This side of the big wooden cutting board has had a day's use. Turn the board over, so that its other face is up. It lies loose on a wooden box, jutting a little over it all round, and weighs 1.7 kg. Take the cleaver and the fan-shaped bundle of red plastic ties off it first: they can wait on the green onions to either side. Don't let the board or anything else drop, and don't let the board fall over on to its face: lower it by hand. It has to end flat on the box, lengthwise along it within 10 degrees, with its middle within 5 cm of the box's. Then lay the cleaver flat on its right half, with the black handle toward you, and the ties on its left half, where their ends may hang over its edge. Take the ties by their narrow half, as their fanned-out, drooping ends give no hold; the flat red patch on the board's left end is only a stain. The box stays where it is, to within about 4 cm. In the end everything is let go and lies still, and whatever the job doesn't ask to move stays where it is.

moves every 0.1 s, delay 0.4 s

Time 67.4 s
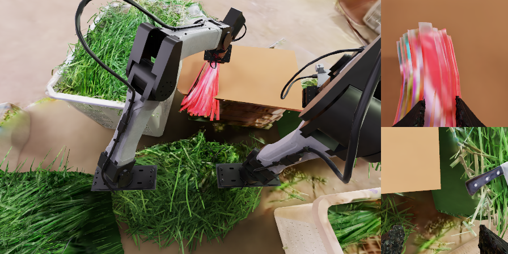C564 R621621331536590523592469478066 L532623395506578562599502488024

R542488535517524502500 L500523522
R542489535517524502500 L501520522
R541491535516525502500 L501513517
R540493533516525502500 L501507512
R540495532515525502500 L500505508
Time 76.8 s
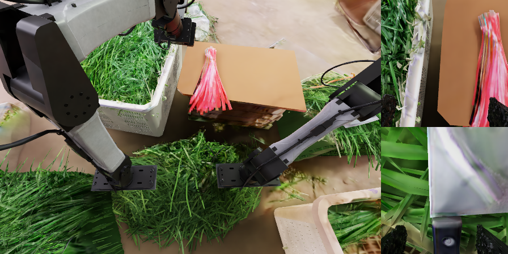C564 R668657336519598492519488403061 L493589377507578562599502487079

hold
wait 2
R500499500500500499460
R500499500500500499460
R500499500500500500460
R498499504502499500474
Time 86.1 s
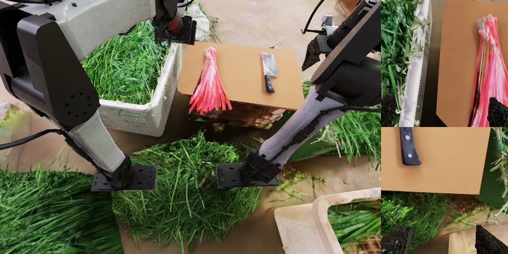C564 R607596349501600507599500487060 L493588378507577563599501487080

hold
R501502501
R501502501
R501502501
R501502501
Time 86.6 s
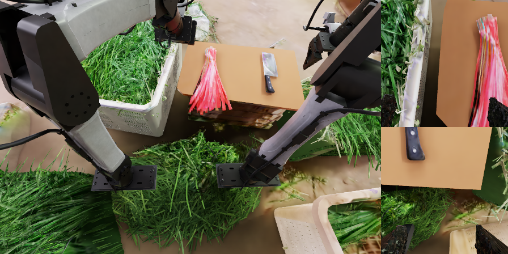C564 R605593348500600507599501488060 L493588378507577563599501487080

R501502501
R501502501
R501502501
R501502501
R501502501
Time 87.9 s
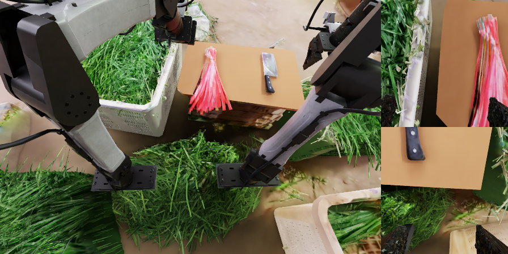C564 R605593348500600507599501488060 L493588378507577563599501487080

done
